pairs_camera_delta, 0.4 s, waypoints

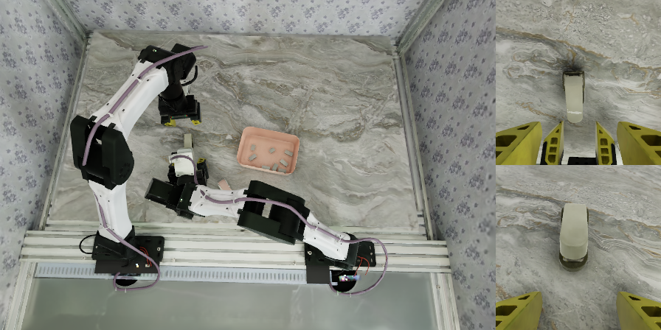R -178 -7 932, -5 -61 79, 99 -11 -2, 54. L -188 -126 886, 4 43 90, 100 -10 0, 53. Camera 909, 0 -31 -95

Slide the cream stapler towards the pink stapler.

R: position x=-4 y=-10 z=-9 rotation rx=+3.1 ry=-2.2 rz=+2.6 grip=-1 | L: position x=-3 y=+2 z=-1 rotation rx=-0.9 ry=-1.1 rz=+0.9 grip=-1
